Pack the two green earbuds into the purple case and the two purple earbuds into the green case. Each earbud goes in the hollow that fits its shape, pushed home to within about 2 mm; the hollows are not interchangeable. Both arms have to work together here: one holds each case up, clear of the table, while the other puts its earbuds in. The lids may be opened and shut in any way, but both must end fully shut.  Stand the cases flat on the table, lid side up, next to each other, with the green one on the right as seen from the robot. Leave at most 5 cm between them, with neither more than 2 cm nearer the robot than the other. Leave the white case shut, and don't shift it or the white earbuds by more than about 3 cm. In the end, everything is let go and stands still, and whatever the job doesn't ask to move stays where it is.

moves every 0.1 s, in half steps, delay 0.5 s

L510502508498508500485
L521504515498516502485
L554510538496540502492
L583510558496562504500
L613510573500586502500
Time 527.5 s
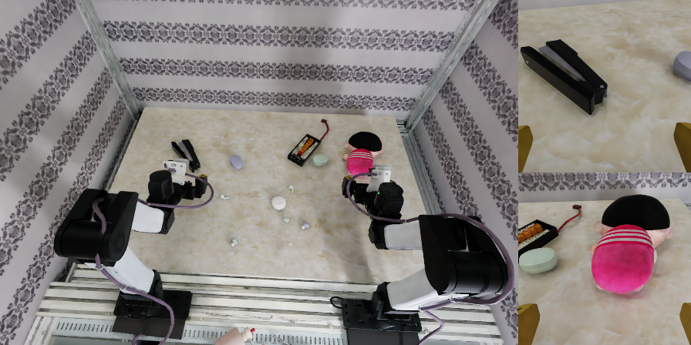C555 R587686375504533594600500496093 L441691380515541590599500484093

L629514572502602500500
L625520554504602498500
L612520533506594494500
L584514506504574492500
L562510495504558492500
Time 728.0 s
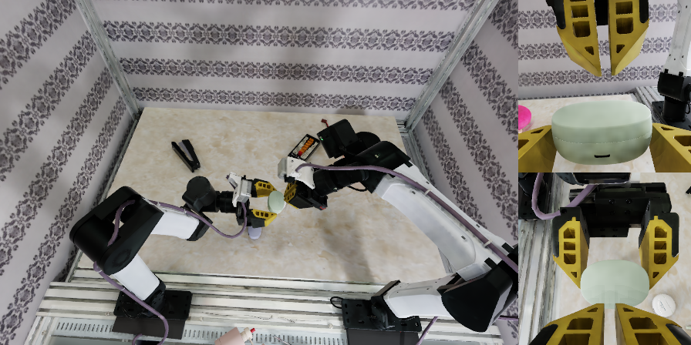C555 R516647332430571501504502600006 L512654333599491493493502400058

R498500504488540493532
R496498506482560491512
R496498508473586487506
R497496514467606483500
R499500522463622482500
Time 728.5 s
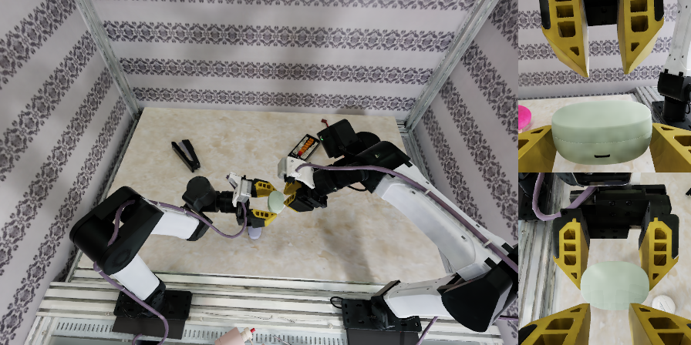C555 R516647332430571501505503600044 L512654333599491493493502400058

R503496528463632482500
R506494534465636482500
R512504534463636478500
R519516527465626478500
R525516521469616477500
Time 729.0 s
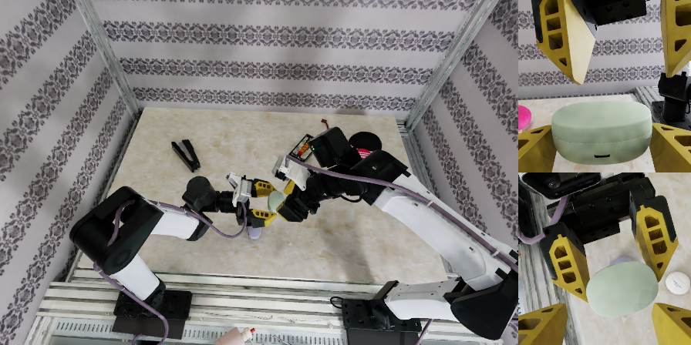C555 R513648330438577514539516591056 L512654333599491493493502400058

R529514513475598477500
R528508509481584479500
R528508505487564481500
R530508503491548480500
R526506503497532482500
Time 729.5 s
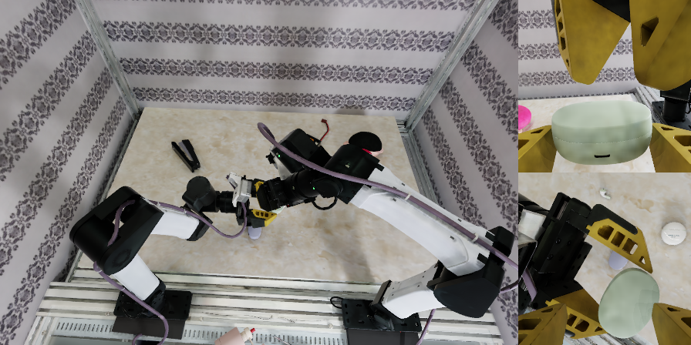C555 R509647333461587529588526540056 L512654333599491493493502400058

R522504503501520484500
R520506503503514486500
R516504503505510486500
R516504503505510486500
R514502505505508488500
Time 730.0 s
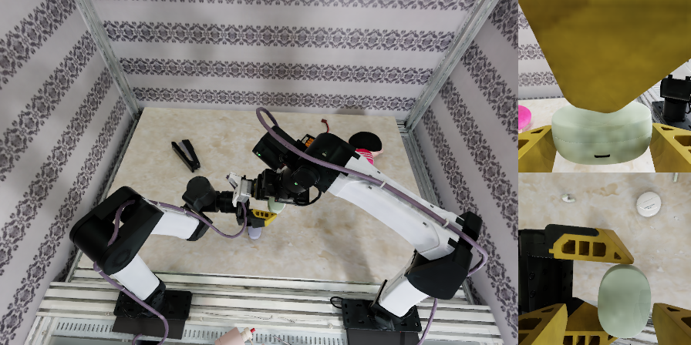C555 R510648334477593529597524500056 L512654333599491493493502400058

R510502508504506490500
R508500506504502494500
R504500504
hold
hold
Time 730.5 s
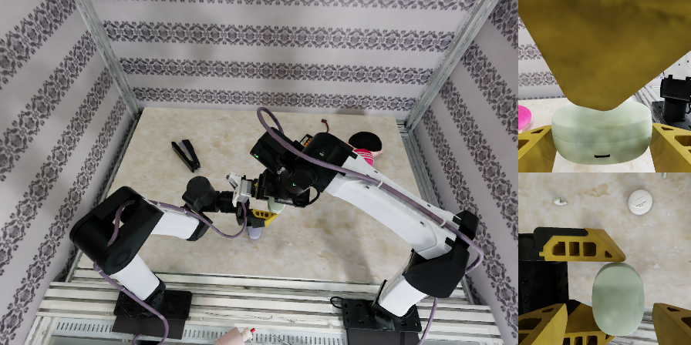C555 R512648334482594530598520494056 L512654333599491493493502400058

hold
hold
R498508494
R498516490
R496524490
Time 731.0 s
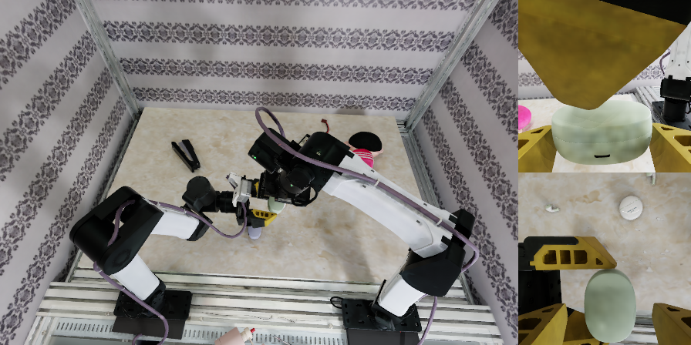C555 R513648335486594532598518492056 L512654333599491493493502400058

R498522492
R492512500504500506500
R490504504504500510500
R490504504506500510500
R492504504504500510500
R492502502504500510500
R492494502506500510500
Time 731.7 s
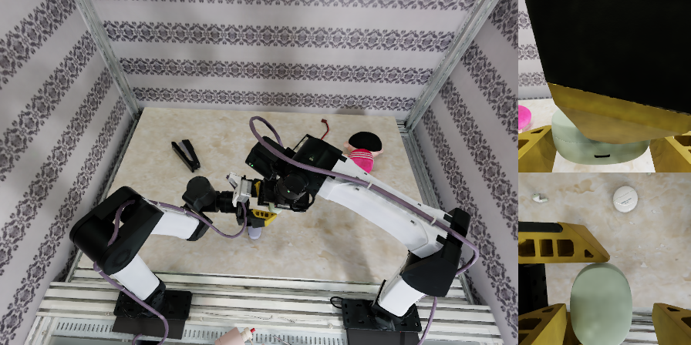C555 R513654332490595529599513494056 L512654333599491493493502400058

R494490502506500510500
R496488502506500510500
R498486502504502510500
R498486502504502510500
R498486502504502510500
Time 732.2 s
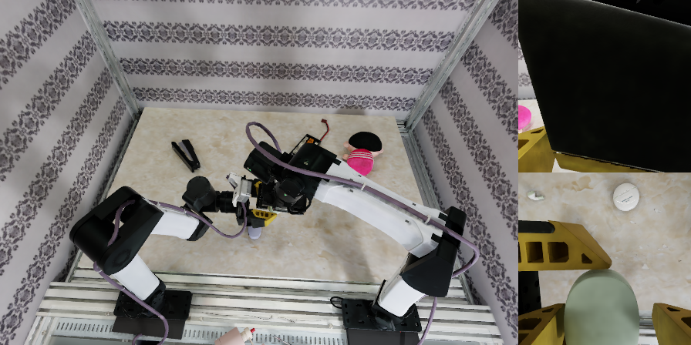C555 R513657333490595529599512494056 L512654333599491493493502400058

R498488500504502508500
R498492500502502506500
hold
hold
hold
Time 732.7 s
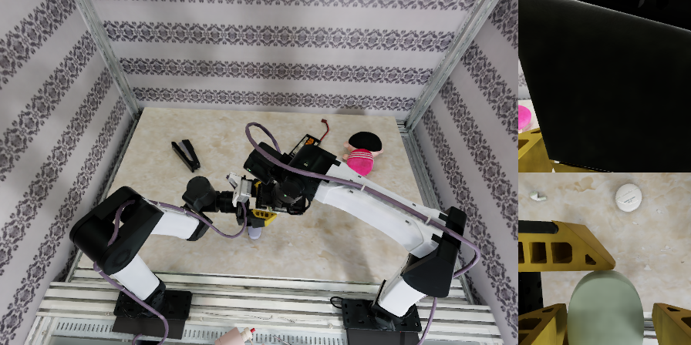C555 R512657333488595530599514494056 L512654333599491493493502400058

hold
hold
R498502502500498500495
R496502502500498500495
R496502502500498500490
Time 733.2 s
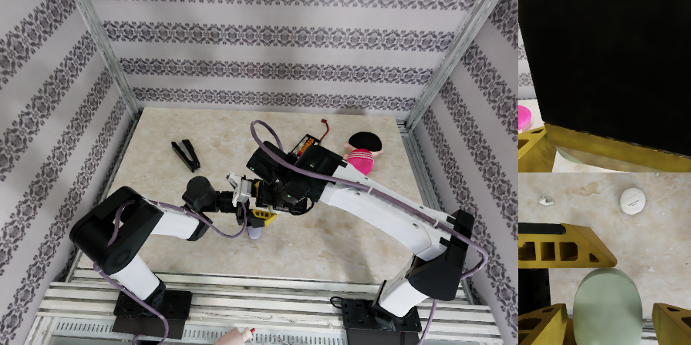C555 R512655333486594532598517494056 L512654333599491493493502400058

R498502502500498498490
R498502502498498498490
R500502502498498498490
R502502500498500498490
R500502500498498498495
R504502500498498498495 L500500500500500500517
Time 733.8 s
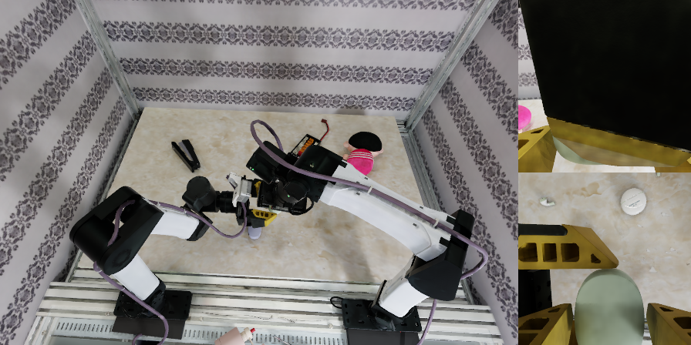C555 R512655333485594532598518494044 L512654333599491493493502400058

R506502500498500498495 L500500500498500500517
R524500497498498498505 L500500500500500500512
R544498496
R560498495 L480500507500494498500
R568490495500498500500 L461498514500488498500
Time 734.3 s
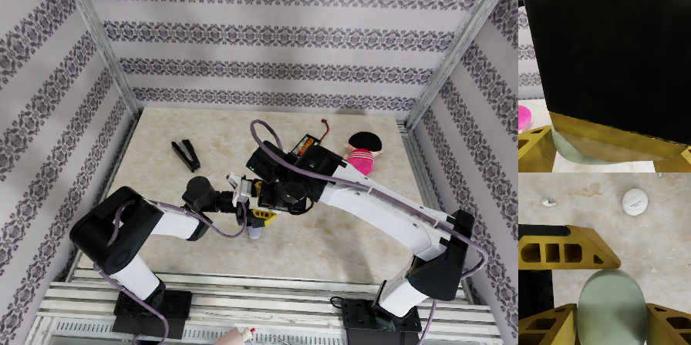C555 R511655333485593532598518494041 L512654333599491493493502400060

R540516498500496498500 L435496521498480498500
R514550501500494494500 L419484526500476498500
R494572504498494492500 L421474520504480496500
R483580513502496494500 L427476513504482496500
R477582521504496494500 L428486509502484498500
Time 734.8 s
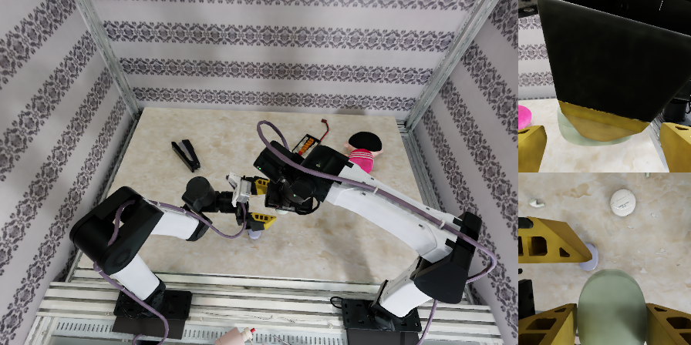C555 R518656334487594532598516492041 L510656334600491495495501400074

R475592525504496492500 L426490507500482498500
R479572521506496494500 L446486502502488498500
R479570519506496494500 L446488500502486498500
R481568519508496494500 L444490501500486500500
R485574517506496492500 L436492503500484500500
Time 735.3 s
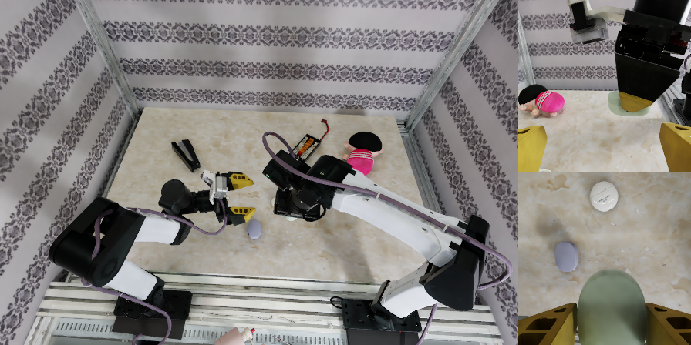C555 R522665333491595529599511493041 L495654339599491511511501401074

R489566515506496490500 L450490500500488500500
R491554512506496492500 L460496498498490500500
R491544512508496494500 L466498496498492500500
R494542508506496494500 L468498495498492500500
R496540506504496492500 L474498497498494500500
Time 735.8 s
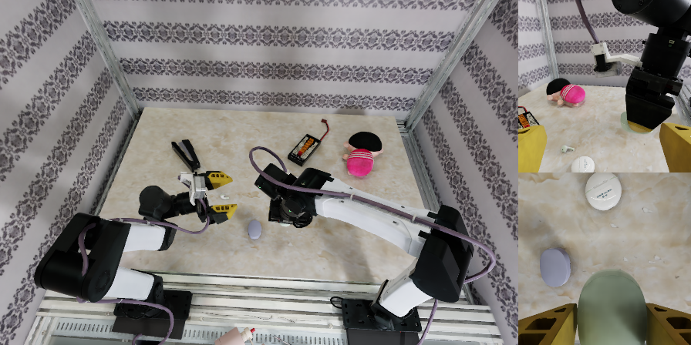C555 R520680335495596529600507494041 L482654341597490523524502403074

R498536506504496492500 L478496497498494498500
R500532504504496492500 L482496497
R502532502504498492500 L482496497498496500500
R502534502504498492500 L480496497498496500500
R502534502502498492500 L480498497498494500500
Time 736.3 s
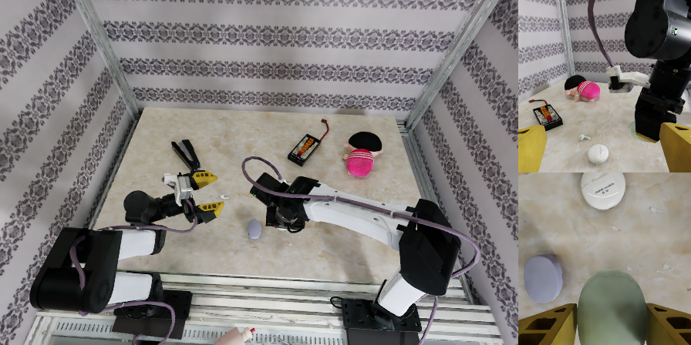C555 R518688336498596529600504494041 L474653342595491531532502405074

R502528502502498494500 L488500497
R502522502502498494500 L494500496
R504518502502498494500 L498498498
R504516500502498494500
R504516500502498494500
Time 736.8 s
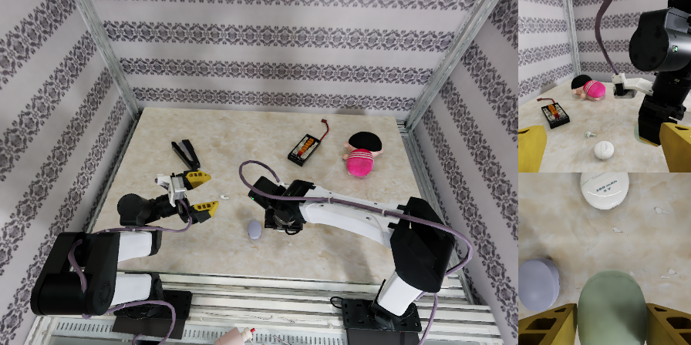C555 R518692337499595530600503495041 L470653342593490534535503406074

R504516500502498494500
R504514500502498494500
R504510500 L496504500
R502504502 L496506502
L498504502
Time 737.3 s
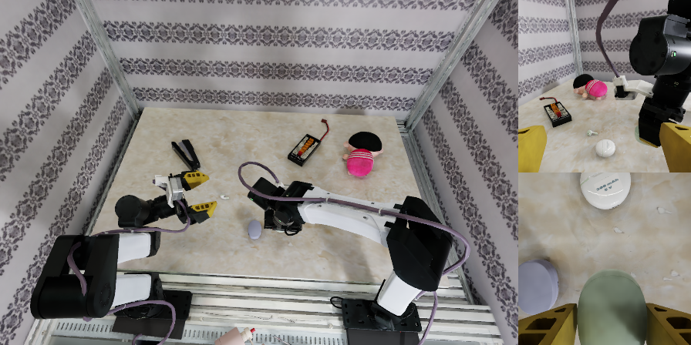C555 R518693337499595530600502495041 L470653342593490535536504407074

hold
hold
hold
hold
hold
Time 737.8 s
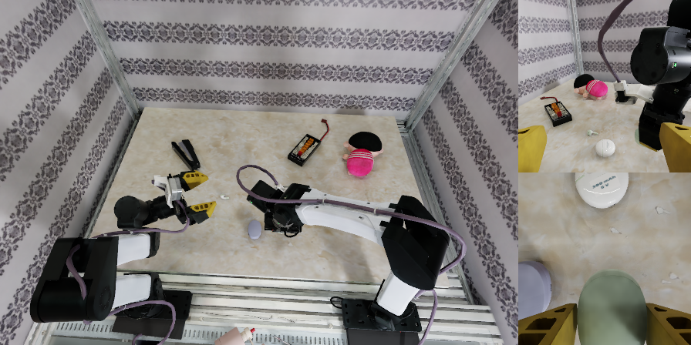C555 R518695337502595531600500496042 L469652341593490536536502407074

R498512498
R494522498
R492538496
R488542499
R488540501
R488526505
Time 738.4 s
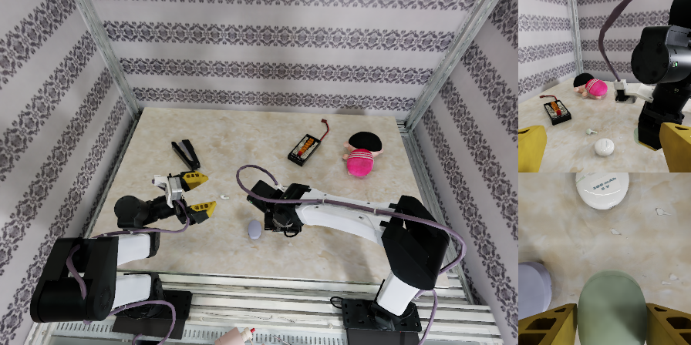C555 R518695337501595531600500496042 L469653342593491536536501407074

R488520505502502506500
R490516504502502506500
R492518502
R494520500
R494518500
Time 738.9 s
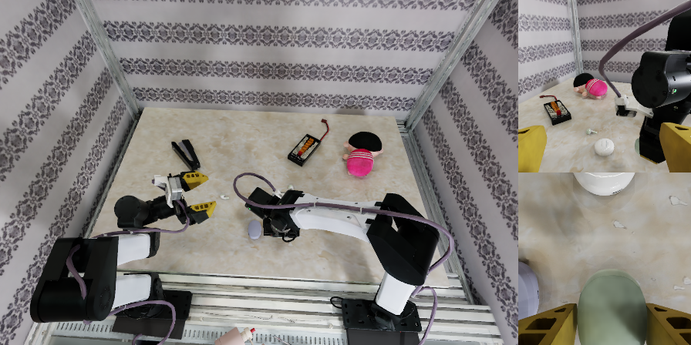C555 R518702336503595530600497497042 L469653341593491536536501407074

R494516500
R496514500
R496510500
R496504500
R496504500
